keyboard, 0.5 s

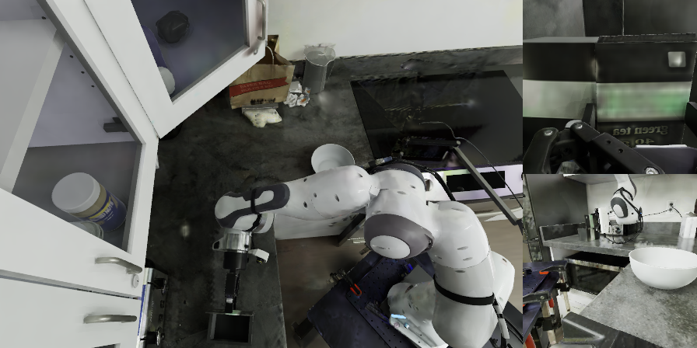R -85 905 18, -6 12 -99, -1 -99 -12, 88. Camera 1031, 0 89 46, 100 0 0

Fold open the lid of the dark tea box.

> d3 r33 w38
